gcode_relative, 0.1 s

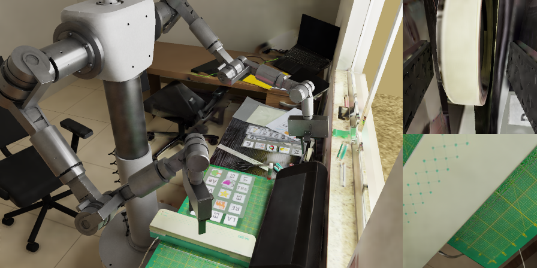R 414 -254 139, 1 0 -100, 65 -76 0, 94. L 722 334 96, 22 -1 -98, -97 4 -22, 45. Base. Camera 688 -889 957, -31 76 -56, 93 38 0

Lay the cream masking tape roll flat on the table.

T1 G91 G1 X0.0 Y0.0 Z0.0 A0.0 B0.0 C0.0 S94.0
T2 G91 G1 X-0.3 Y0.3 Z-0.8 A0.0 B0.0 C0.0 S42.8
